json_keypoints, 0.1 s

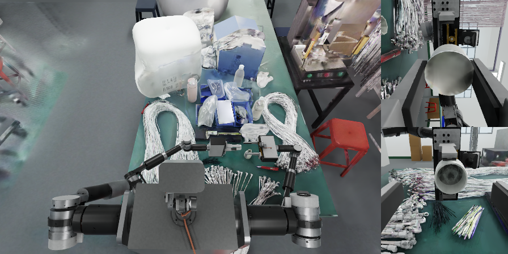R 461 -341 156, 1 100 -1, 100 -1 0, 61. L 464 -287 156, 1 -100 0, 0 0 100, 30. Camera -147 -21 1301, 55 0 -84, 1 -100 0
{"right": {"points": [460.5, -460.8, 157.0, 421.0, -340.6, 156.5, 501.5, -341.1, 156.3]}, "left": {"points": [463.4, -167.4, 156.5, 464.0, -287.5, 181.0, 464.2, -287.3, 131.5]}}

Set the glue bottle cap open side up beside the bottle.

{"right": {"points": [461.6, -458.1, 157.7, 425.5, -338.1, 157.0, 497.5, -338.0, 157.2]}, "left": {"points": [462.2, -169.2, 159.6, 462.7, -289.2, 181.1, 462.9, -289.1, 137.4]}}
